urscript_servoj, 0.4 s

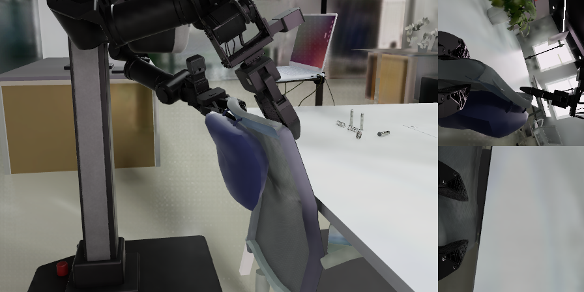R joints 39 -25 -49 -134 -3 67 55, 239 -520 129, 51 6 -86, 13 -99 1, 60. L joints 21 12 -41 -99 -29 -16 -19, 202 -199 108, 36 -92 -14, -90 -30 -32, 30. Camera -51 -1402 333, 16 96 -24, 99 -16 0
servoj([0.6878, -0.4364, -0.8591, -2.3376, -0.0493, 1.1629, 0.9670]) # right
rq_move(89) # right
servoj([0.3643, 0.2181, -0.7155, -1.7364, -0.5115, -0.2778, -0.3249]) # left
rq_move(171) # left

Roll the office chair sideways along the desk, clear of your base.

servoj([0.6621, -0.4746, -0.8864, -2.2541, -0.0499, 1.1932, 0.9757]) # right
rq_move(90) # right
servoj([0.2753, 0.1935, -0.8261, -1.7024, -0.4972, -0.2063, -0.2379]) # left
rq_move(183) # left
